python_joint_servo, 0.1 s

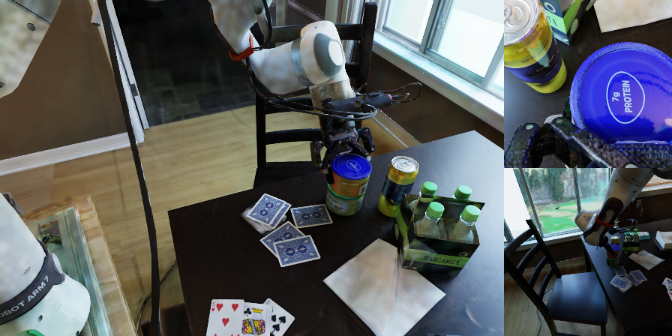R joints 14 48 -7 -91 -33 121 -47, 643 -23 84, -11 -56 -82, -98 20 -1, 87. Camera 172 -406 623, 37 66 -66, 85 -52 -4
arm.servo_j([0.245, 0.833, -0.118, -1.581, -0.583, 2.115, -0.814])
arm.gripper.move(0.087)

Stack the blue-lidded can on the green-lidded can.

arm.servo_j([0.242, 0.831, -0.112, -1.582, -0.577, 2.109, -0.818])
arm.gripper.move(0.088)
